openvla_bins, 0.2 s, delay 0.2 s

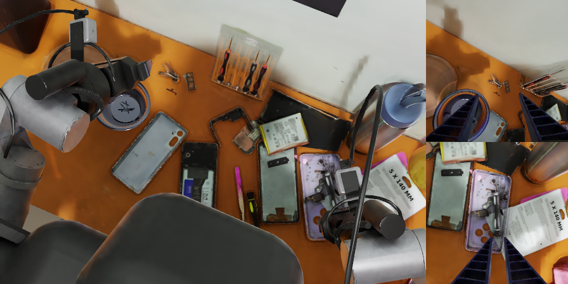R 253 133 1023, -1 -16 99, 98 -21 -2, 20. L -150 -145 1003, 34 -41 85, 91 -10 -41, 65. Camera 1105, 0 -21 -98

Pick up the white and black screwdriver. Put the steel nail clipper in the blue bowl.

128 128 128 128 128 128 50 146 129 145 102 117 98 101
